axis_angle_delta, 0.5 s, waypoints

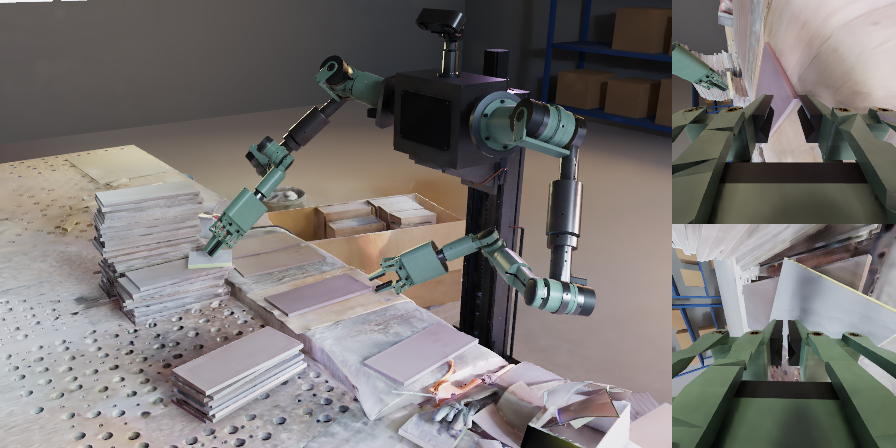R 560 -283 143, 77 0 -64, -64 -1 -77, 5. L 223 48 81, 54 -68 -50, -36 35 -86, 26. Camera 1331 1474 908, -53 -78 -34, -83 56 0

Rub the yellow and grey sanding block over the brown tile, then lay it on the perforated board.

right position: -0.1 0.0 -0.6; rotation: 0.79 0.17 0.59 0.3; gripper: 0.5
left position: 0.0 0.0 0.0; rotation: -0.84 0.37 0.41 0.3; gripper: 2.8
